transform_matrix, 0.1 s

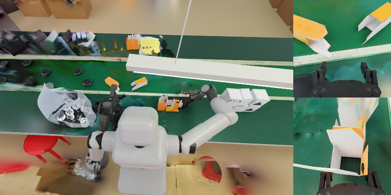R 391 -282 66, -17 71 -68, 98 12 -12, 60. L 466 227 85, 80 -12 -58, -16 -99 -1, 72. Camera -158 -42 1140, 49 3 -87, 5 -100 0
right matrix: 0.007 0.985 -0.174 0.391 0.690 0.121 0.714 -0.282 0.724 -0.125 -0.678 0.066; gripper: 0.060
left matrix: 0.573 -0.155 0.805 0.466 -0.095 -0.988 -0.123 0.227 0.814 -0.006 -0.581 0.085; gripper: 0.072

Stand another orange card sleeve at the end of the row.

right matrix: 0.002 0.984 -0.179 0.392 0.690 0.128 0.713 -0.281 0.724 -0.124 -0.678 0.066; gripper: 0.072
